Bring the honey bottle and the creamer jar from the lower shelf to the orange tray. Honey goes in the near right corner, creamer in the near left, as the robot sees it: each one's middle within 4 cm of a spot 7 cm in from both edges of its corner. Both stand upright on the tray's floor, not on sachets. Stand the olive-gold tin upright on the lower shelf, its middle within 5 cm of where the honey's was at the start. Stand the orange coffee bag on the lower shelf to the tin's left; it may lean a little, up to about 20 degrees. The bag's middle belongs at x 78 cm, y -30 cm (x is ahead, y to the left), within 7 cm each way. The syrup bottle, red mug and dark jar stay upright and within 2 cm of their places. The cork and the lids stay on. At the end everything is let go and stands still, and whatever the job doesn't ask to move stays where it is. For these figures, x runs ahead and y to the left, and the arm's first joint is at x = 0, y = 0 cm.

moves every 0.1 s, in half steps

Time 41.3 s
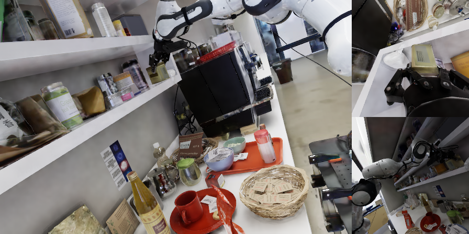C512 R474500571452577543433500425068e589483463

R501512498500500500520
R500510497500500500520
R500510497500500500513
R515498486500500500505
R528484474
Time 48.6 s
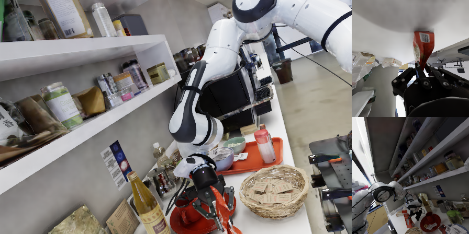C512 R493609387508556418600500509020e572488454

R505500504503500500480
R505476504503500500480
R503454505
R502408504
R502368504
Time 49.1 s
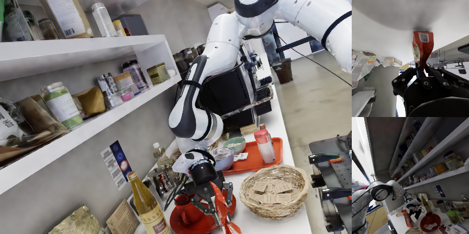C512 R492604387506557418600501508019e575484452

R506330508498500499490
R511308512500502497490
R513302530501512498490
R516302546503520497490
R518312571503534497490
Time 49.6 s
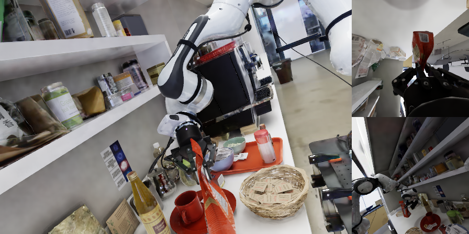C512 R490571390499556417600501499019e590467440

R519320591504546498490
R519332606504558498490
R518338616507564498490
R518344619507568498490
R517344621508570499490
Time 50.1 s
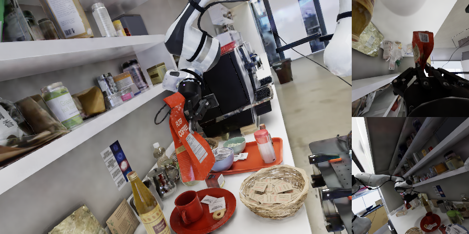C512 R491546410471555422593499464019e605455413

R520346623506570502490
R521348625505568504490
R525354630500566506490
R526362631498562509490
R526372637495560512490
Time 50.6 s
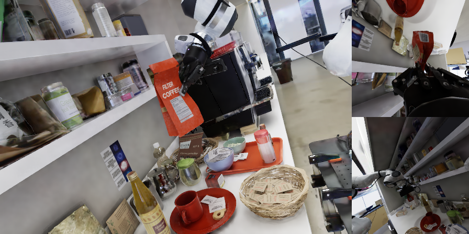C512 R493523438438557446566502425018e613457387

R525380641494558513490
R524388649494558513490
R523394653495556514490
R525400657494552516490
R525404660496550517490
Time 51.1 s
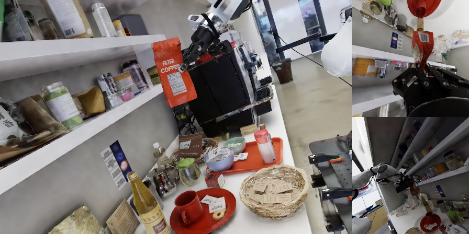C512 R501505471416550479527504404018e613459381

R525404663496548517490
R523402666494548519490
R520400669494546519490
R516402673496546520490
R505406674496542520490
